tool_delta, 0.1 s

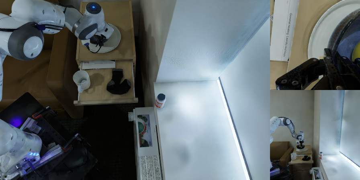R -213 958 823, -9 97 24, -25 -26 93, 10. Camera 1052, 1 89 45, 100 -1 0

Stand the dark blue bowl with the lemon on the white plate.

R483521526496498502490
